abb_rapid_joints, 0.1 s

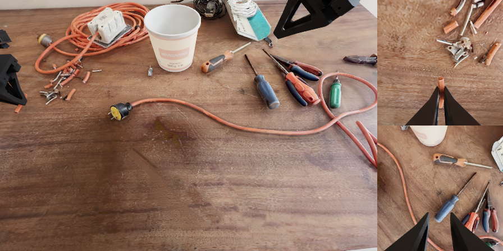R joints -104 51 92 -122 -101 -23 68, 502 -139 179, 28 32 -91, 75 -67 0, 29. L joints 101 -76 -111 115 98 45 -75, 452 397 46, 0 0 -100, 11 -99 0, 7. Torso joints 140. Base. Camera 219 26 340, 50 -1 -87, 0 -100 0
T_ROB_R: MoveAbsJ [-103.9,51.1,92.3,-122.4,-100.8,-23.2,67.7], vmax, fine, tool0;
T_ROB_R: g_MoveTo 28.5;
T_ROB_L: MoveAbsJ [100.8,-75.9,-111.4,115.4,98.4,44.7,-74.5], vmax, fine, tool0;
T_ROB_L: g_MoveTo 6.6;
Set_torso [139.9];
Set_base [0.0,0.0,0.0];

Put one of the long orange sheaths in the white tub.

T_ROB_R: g_MoveTo 30.4;
T_ROB_L: MoveAbsJ [101.3,-72.0,-110.0,115.9,100.1,48.5,-74.3], vmax, fine, tool0;
T_ROB_L: g_MoveTo 0.0;
